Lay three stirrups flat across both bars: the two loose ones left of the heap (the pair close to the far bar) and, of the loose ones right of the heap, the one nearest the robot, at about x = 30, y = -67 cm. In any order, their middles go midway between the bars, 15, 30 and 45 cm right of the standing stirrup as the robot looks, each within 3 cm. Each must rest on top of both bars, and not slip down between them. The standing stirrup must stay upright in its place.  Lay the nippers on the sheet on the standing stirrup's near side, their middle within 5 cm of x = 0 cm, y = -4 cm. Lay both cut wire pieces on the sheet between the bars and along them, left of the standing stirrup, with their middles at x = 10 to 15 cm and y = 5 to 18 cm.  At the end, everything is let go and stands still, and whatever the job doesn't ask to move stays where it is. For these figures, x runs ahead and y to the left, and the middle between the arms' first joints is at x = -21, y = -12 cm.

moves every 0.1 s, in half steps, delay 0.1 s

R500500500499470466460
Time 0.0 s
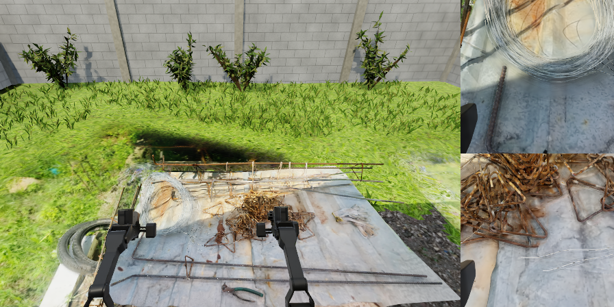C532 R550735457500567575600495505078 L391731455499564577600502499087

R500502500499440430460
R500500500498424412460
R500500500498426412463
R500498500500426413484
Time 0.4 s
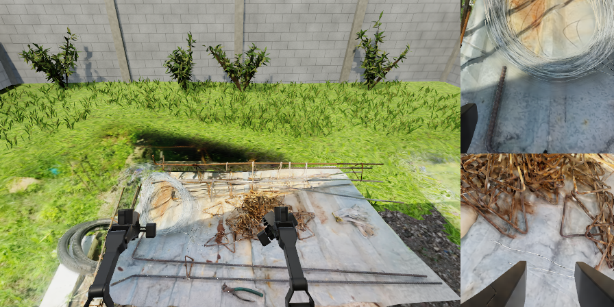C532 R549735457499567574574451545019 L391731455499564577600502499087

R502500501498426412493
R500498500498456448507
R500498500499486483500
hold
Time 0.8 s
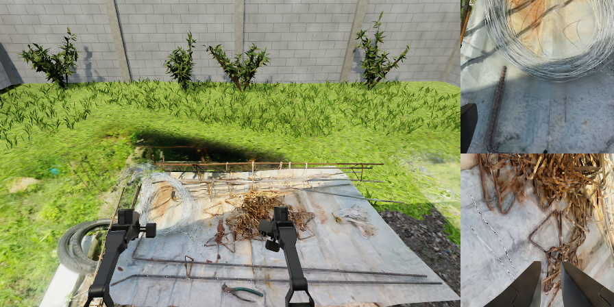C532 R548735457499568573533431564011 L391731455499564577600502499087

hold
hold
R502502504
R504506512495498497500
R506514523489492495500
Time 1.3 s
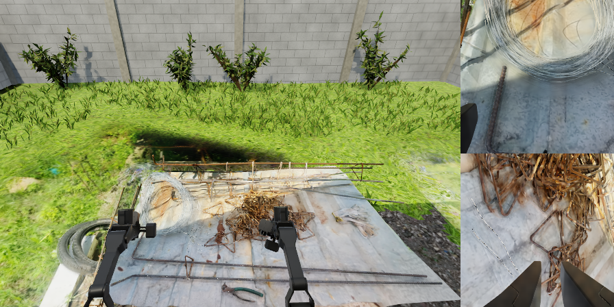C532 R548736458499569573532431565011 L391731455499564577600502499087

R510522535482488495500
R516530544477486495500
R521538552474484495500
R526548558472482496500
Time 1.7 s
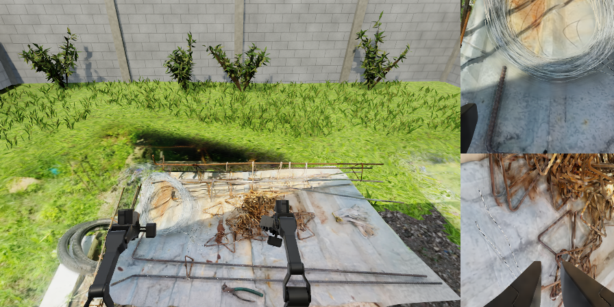C532 R551742466496579561523441577011 L391731455499564577600502499087

R530560560469480499500
R536570558468478501500
R540578555469478503500
R542584549471478507500
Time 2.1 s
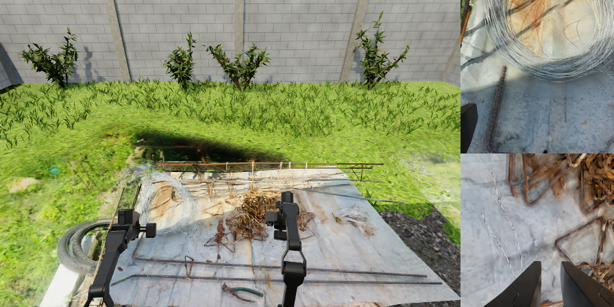C532 R559758479486591539510462592011 L391731455499564577600502499087

R542588542473478511500
R542590535477480513500
R538586525478482515500
R536582519483484515500
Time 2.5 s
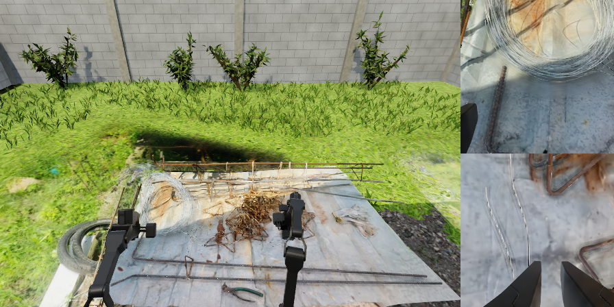C532 R567774484475594523501476597011 L391731455499564577600502499087

R530574513486486514500
R524560507490490512500
R518544502493492510500
R511526502497496505500
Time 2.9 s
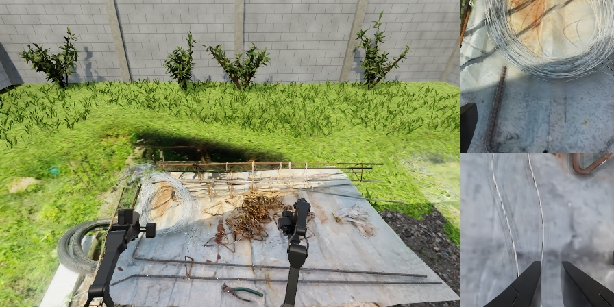C532 R572787485465593513496484599011 L391731455499564577600502499087

R503510502
hold
hold
hold
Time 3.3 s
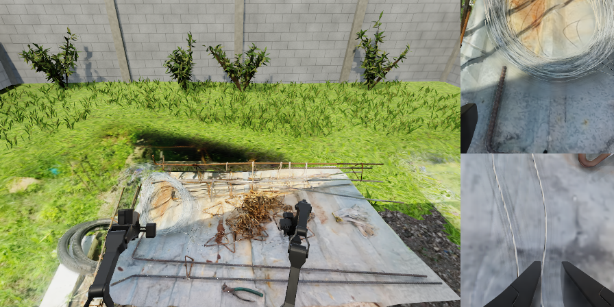C532 R572788486464593513495485599011 L391731455499564577600502499087

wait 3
R492516502
R478550507500496500500
R475560505
R484536502
R496508499
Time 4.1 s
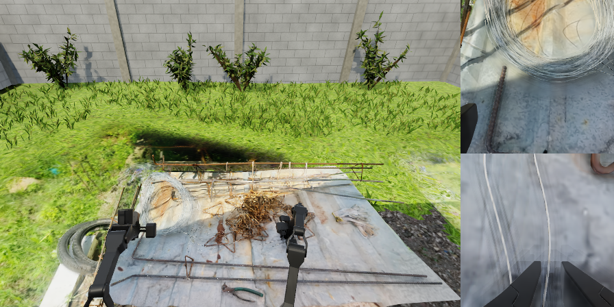C532 R568797486464593512493485599011 L391731455499564577600502499087

hold
hold
hold
hold
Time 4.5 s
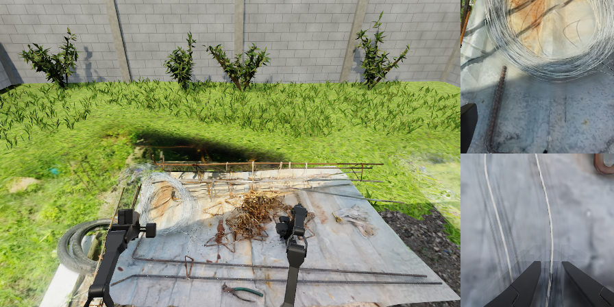C532 R568796486464593512493485599011 L391731455499564577600502499087

hold
R500504500
R497508501
R497510501
R499508502
R497510501
R497510501
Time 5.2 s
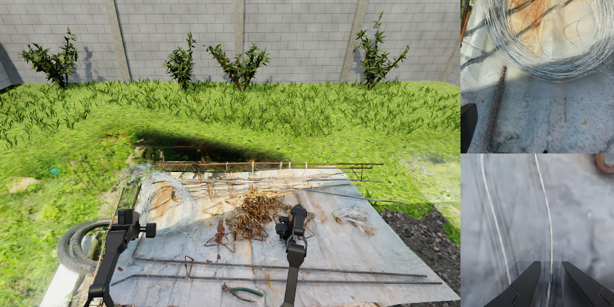C532 R568797487464593512493485599011 L391731455499564577600502499087

R500500500
R500500500
hold
hold
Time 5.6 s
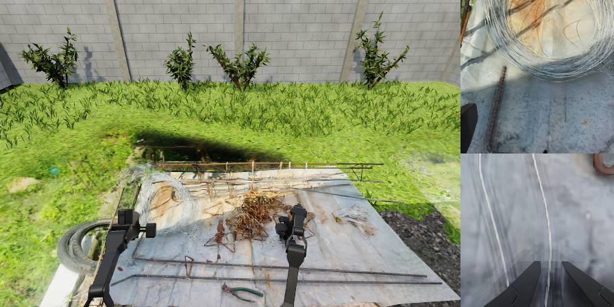C532 R568797487464592512493485599011 L391731455499564577600502499087

hold
R500504500500500500488
R500506500500500500488
R500506500
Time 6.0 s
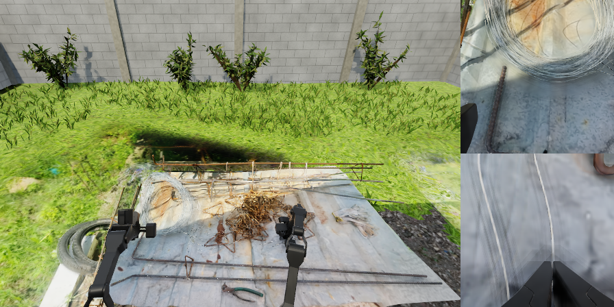C532 R568798487464592512493484599000 L391731455499564577600502499087

hold
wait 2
R491462496
R482422495
R464404489506506502500
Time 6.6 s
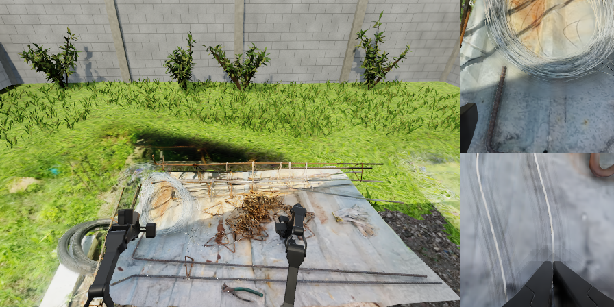C532 R566792487464593512493485599000 L391731455499564577600502499087

R453410481509514504500
R443422474509518504500
R441422473508518506500
R437422473508518506500
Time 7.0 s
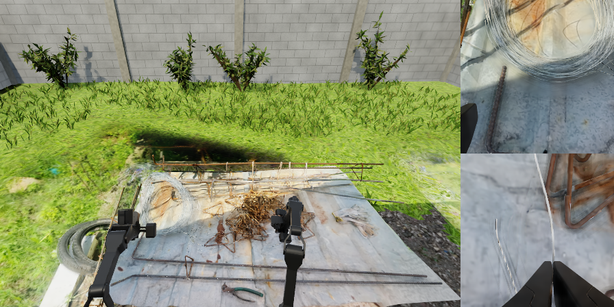C532 R556775482464591521504479598000 L391731455499564577600502499087

R439422472509518504500
R463454483505510503500
R489484495
hold
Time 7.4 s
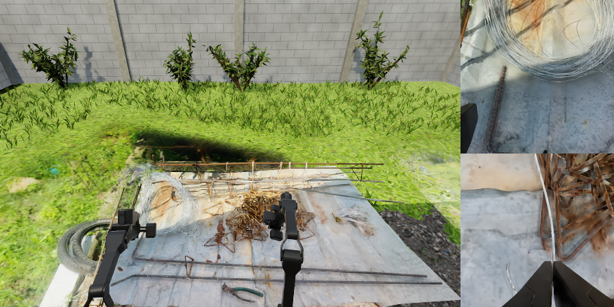C532 R548765479464590527512476596000 L391731455499564577600502499087

hold
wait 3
R493500503
R470502513
R434504528504500501500
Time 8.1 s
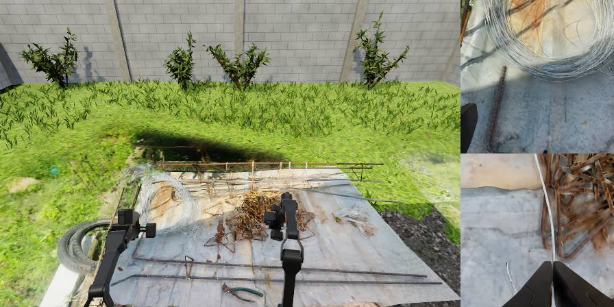C532 R544765481464589527512476596000 L391731455499564577600502499087

R398508538
R366510543505498503500
R334512541504498508500
R303512530505498511500
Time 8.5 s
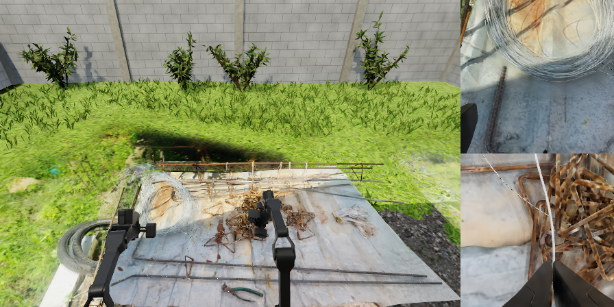C532 R520767488462588529512473596000 L391731455499564577600502499087

R279512512506500513500
R263510489506500516500
R253510464504498519500
R251508438502498523500
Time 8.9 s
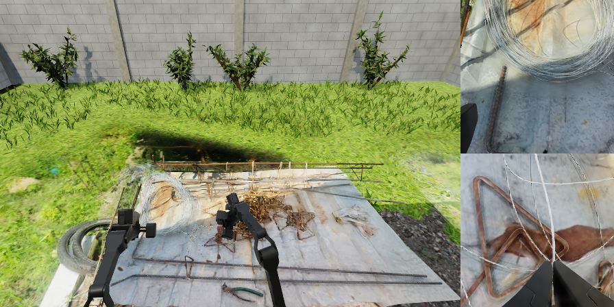C532 R474770486454583532514471595000 L391731455499564577600502499087

R260506413498498525500
R278506394496498524500
R301502383495496526500
R333502383493496522500
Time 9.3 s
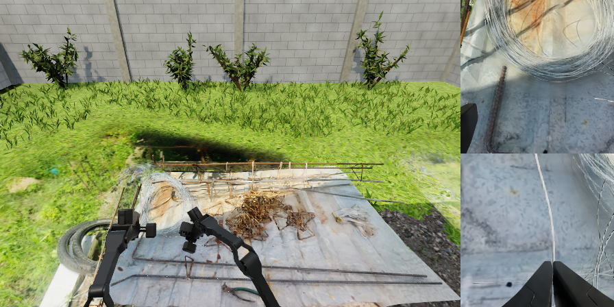C532 R425772463439574528516476596000 L391731455499564577600502499087

R370500395492498519500
R406500417494498513500
R447500450496498509500
R481502482
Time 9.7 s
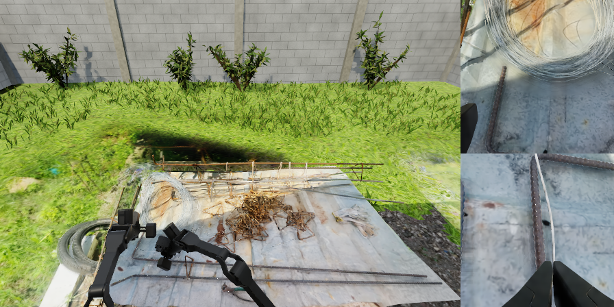C532 R408772448433570525516481597000 L391731455499564577600502499087

hold
hold
hold
hold
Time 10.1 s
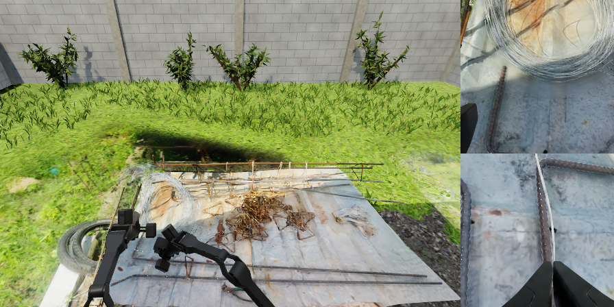C532 R408772448433570525517481597000 L391731455499564577600502499087

hold
R494548498503502492500
R490640501507506478500
R493668496509504472500
R502604497505502482500
R500522500
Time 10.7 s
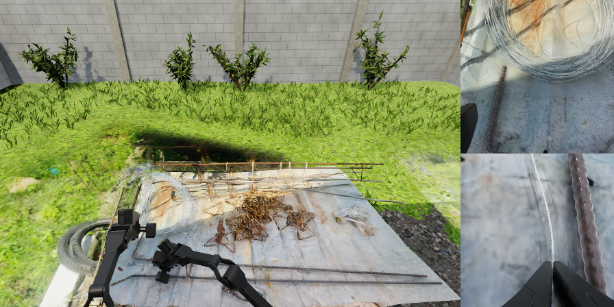C532 R407797447444577529515475596000 L391731455499564577600502499087

R502496504
hold
hold
hold
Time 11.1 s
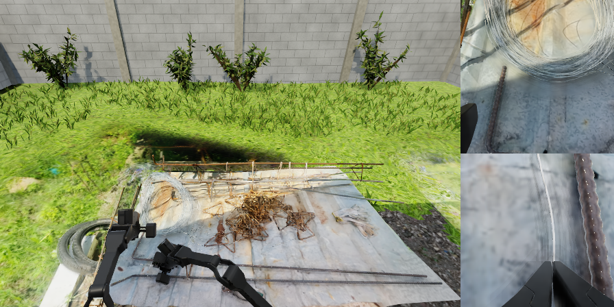C532 R407796448444577530515474595000 L391731455499564577600502499087

R500502500
R498506499
R500510500
R500510500
R502508501
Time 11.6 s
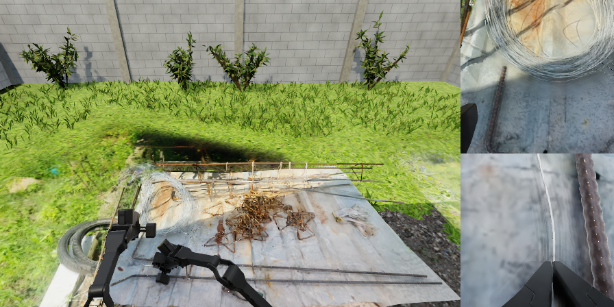C532 R407797448443577530516474595000 L391731455499564577600502499087

R502504501
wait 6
R500500500500500500514
R501498498500500500512
R510454499499500502510
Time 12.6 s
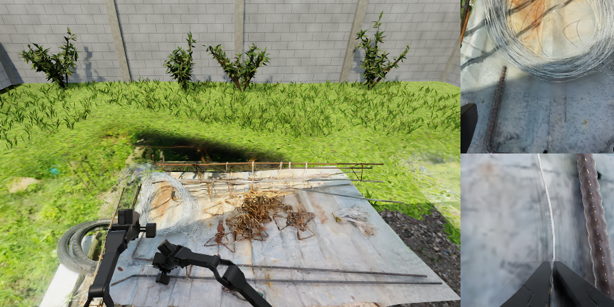C532 R408797448444577530516474595012 L391731455499564577600502500087

R518410498
R529384500500498507500
R535382502499498512500
R540390500498496513500
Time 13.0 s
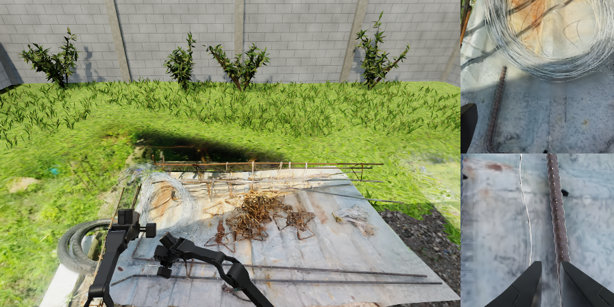C532 R413776448440575529516476596010 L391731455499564577600502500087

R540392498498496513500
R524434499499498509500
R508474498
hold
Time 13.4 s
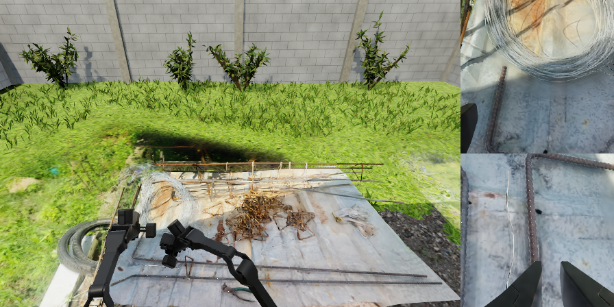C532 R418765448436572527516478596010 L391731455499564577600502500087

hold
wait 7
R504502505501500498500
R516504520503500495500
R534510539504500491500
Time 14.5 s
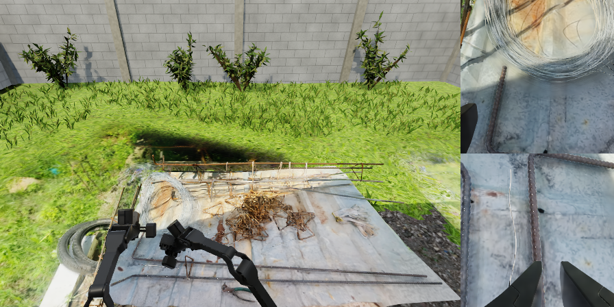C532 R419765450437572528516476596010 L391731455499564577600502500087

R555518558504500486500
R573524575504500483500
R591528584505498482500
R610530592504496479500
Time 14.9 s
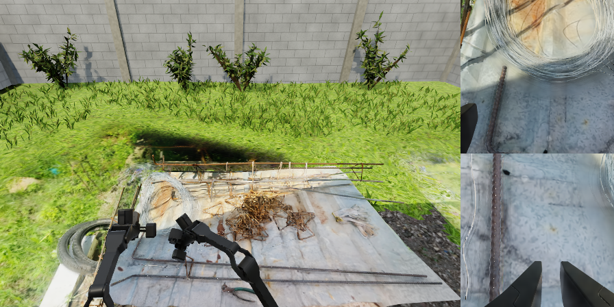C532 R432769463444577530513472595010 L391731455499564577600502500087

R627532594504496476500
R645534593502496475500
R658536587499494476500
R671534579498494477500
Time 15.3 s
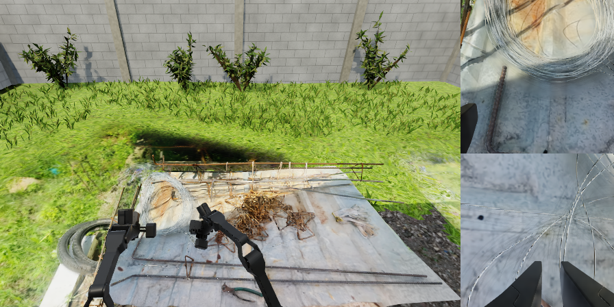C532 R460775482456585529505470595010 L391731455499564577600502500087

R680532569495492478500
R687532554494492480500
R692530540492492483500
R691528526490492486500
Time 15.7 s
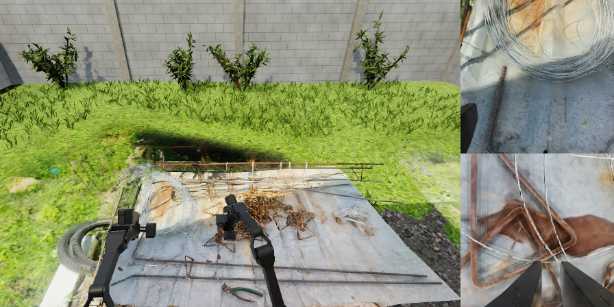C532 R497781494466591524496473596010 L391731455499564577600502500087

R687524511489490488500
R680522496489490491500
R670518485491490496500
R658516475491492499500
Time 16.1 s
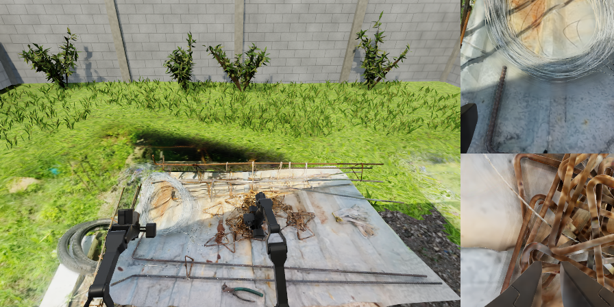C532 R534785494469594515489480597010 L391731455499564577600502500087

R648512468492492502500
R632510463493492503500
R615508461495494504500
R596504460497494505500
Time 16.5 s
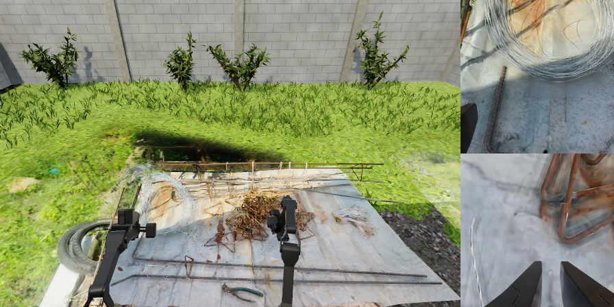C532 R563786486466594510484484597010 L391731455499564577600502500087

R579504464497496505500
R561504469
R544504476499498504500
R524504485
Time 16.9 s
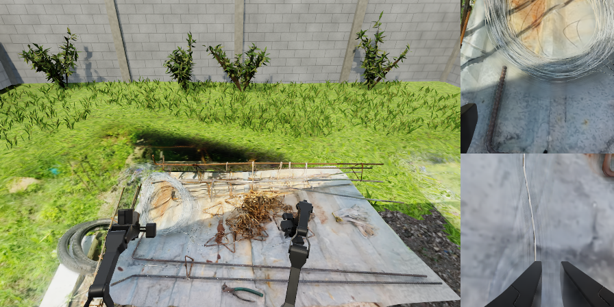C532 R575787481463593509483484597010 L391731455499564577600502500087

R509500494
hold
hold
hold
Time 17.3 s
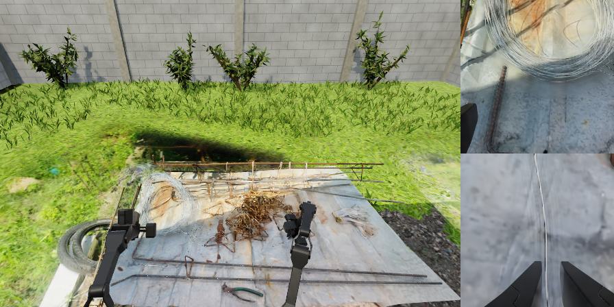C532 R576786480462592508482484597010 L391731455499564577600502500087

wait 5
R493516503
R486548507
R483558508
R491532503
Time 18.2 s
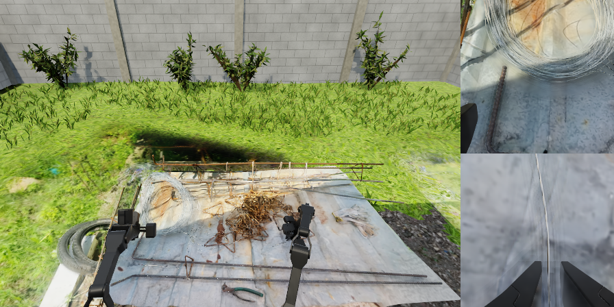C532 R573794481463592508482484597010 L391731455499564577600502500087

R496506502
hold
hold
hold
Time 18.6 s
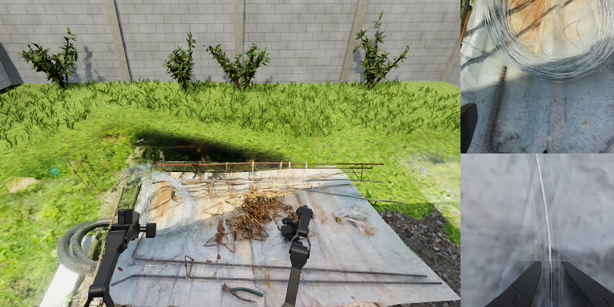C532 R573795481462592508482484597010 L391731455499564577600502500087

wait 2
R500504500
R499506502
R497508501
R496510499
R496512499
